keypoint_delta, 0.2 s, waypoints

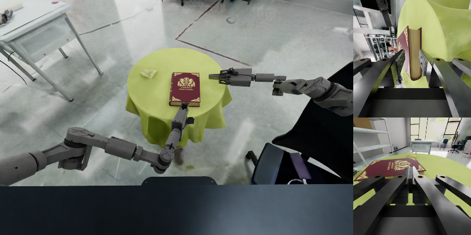R 183 603 627, -93 23 29, 30 1 96, 0. L 39 629 437, 24 42 87, -7 91 -42, 30. Base. Camera 685, -1 85 52, 100 2 0

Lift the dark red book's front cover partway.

R501503501499497497498497498 L504500499500503499503495502 B500500500
